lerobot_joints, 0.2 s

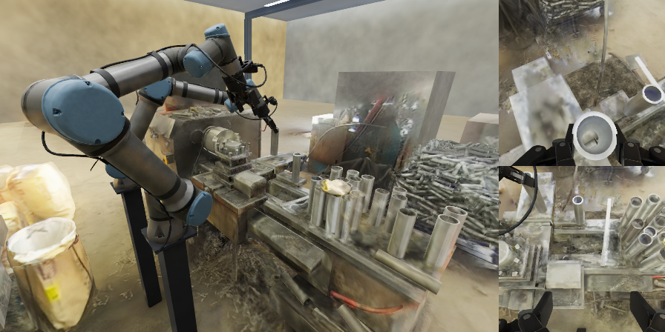R joints -73 -54 -110 -79 84 15, 370 -334 1352, 49 2 -87, 1 -100 -1, 88. L joints -108 -121 -73 -44 85 8, 737 -131 1190, 50 -27 -83, -48 -88 0, 45. Camera -240 -1058 1496, 60 71 -37, 76 -64 0
{"right_j1.pos": -72.5, "right_j2.pos": -53.7, "right_j3.pos": -110.2, "right_j4.pos": -78.6, "right_j5.pos": 83.8, "right_j6.pos": 15.1, "right_grip.pos": 100, "left_j1.pos": -108.5, "left_j2.pos": -120.8, "left_j3.pos": -72.6, "left_j4.pos": -43.7, "left_j5.pos": 85.4, "left_j6.pos": 8.3, "left_grip.pos": 51}

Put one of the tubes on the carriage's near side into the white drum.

{"right_j1.pos": -72.5, "right_j2.pos": -53.7, "right_j3.pos": -110.2, "right_j4.pos": -78.6, "right_j5.pos": 83.8, "right_j6.pos": 15.1, "right_grip.pos": 100, "left_j1.pos": -106.3, "left_j2.pos": -112.4, "left_j3.pos": -79.7, "left_j4.pos": -44.7, "left_j5.pos": 85.2, "left_j6.pos": 8.3, "left_grip.pos": 6}
